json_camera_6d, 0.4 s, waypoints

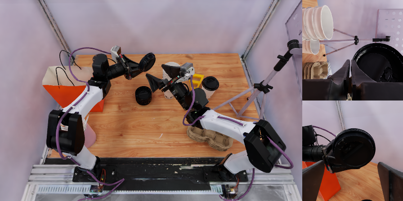R 23 -121 766, -60 -80 2, 70 -51 50, 86. L -32 -148 838, 87 -40 28, 6 -48 -88, 2. Camera 945, -2 -52 -85
{"right": {"position": [0.023, -0.121, 0.766], "rotation": [0.390, -0.316, -0.865, 0.698, -0.511, 0.502], "gripper": 0.086}, "left": {"position": [-0.032, -0.148, 0.838], "rotation": [-0.481, -0.784, 0.393, 0.064, -0.479, -0.876], "gripper": 0.002}}

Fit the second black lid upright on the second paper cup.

{"right": {"position": [0.024, -0.119, 0.769], "rotation": [0.381, -0.321, -0.867, 0.702, -0.510, 0.497], "gripper": 0.086}, "left": {"position": [-0.030, -0.142, 0.832], "rotation": [-0.468, -0.782, 0.411, 0.066, -0.494, -0.867], "gripper": 0.001}}
